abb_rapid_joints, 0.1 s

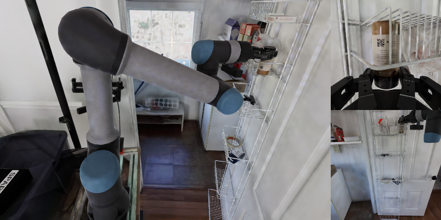R joints -171 -85 110 -202 -86 180, 609 252 522, 97 23 -6, -23 97 0, 43. Camera 167 -381 672, 8 85 -53, 100 -8 2
MoveAbsJ [-171.0,-85.5,110.3,-201.6,-85.7,179.7], vmax, fine, tool0;
g_MoveTo 42.7;

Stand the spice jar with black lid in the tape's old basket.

MoveAbsJ [-171.0,-87.0,107.6,-197.8,-85.7,179.9], vmax, fine, tool0;
g_MoveTo 2.7;
